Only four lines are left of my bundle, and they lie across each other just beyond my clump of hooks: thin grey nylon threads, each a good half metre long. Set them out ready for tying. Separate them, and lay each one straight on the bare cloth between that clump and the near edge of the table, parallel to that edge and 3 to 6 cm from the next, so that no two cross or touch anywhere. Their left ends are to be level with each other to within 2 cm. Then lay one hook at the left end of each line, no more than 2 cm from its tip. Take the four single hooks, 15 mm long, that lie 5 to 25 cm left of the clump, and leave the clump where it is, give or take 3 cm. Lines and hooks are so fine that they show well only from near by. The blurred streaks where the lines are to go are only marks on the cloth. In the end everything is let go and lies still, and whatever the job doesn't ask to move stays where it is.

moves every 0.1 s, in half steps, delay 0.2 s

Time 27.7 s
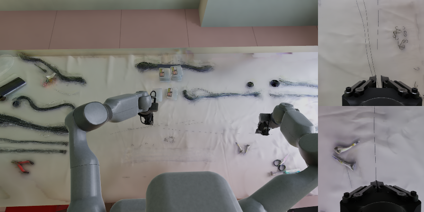C564 R653816356499600500506500600000e635676289 L500815368520598498491499400012e442682323

hold
hold
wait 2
L510504499
L521510499
L542522497
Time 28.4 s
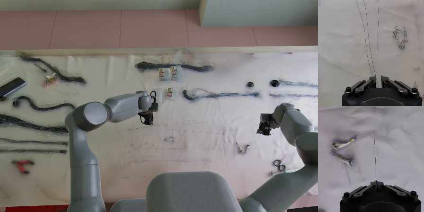C564 R655816356500600500507500600000e635678290 L502816367520598497490499400012e444684323

L557532497e523552503
L569540493e530564501
L576542491500496497500
L562538494
L545534497
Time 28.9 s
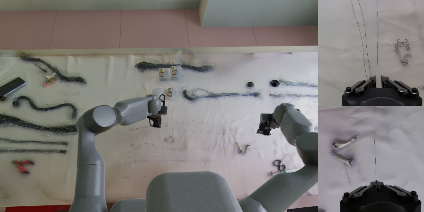C564 R655816356500600500507500600000e635678290 L516824366521598498491500400012e450693323

L521524504
L507516504e499532496
L499512504e489530494
L499512501
L497508503499498499496
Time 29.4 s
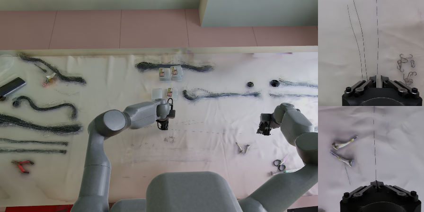C564 R655816356500600500507500600000e635678290 L523830365521598498491500400012e456700323

L496508501
L494508500499498501489
L494508497499498501492e490518496
L494506494e487520496
L496504496
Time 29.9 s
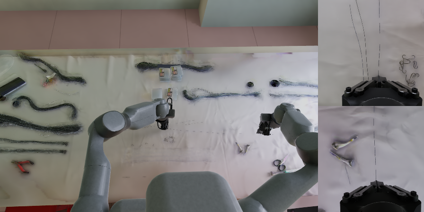C564 R655816356500600500507500600000e635678290 L523830366521598498491500400000e455703322

L493492493
L490480493
L487458493
L484440493
L489450492
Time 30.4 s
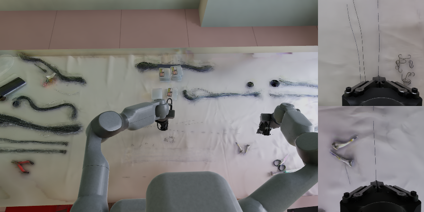C564 R655816356500600500507500600000e635678290 L522827364521598497492499400000e452702322

L490468493
L492486497
L493494504
L494496506
L494498506
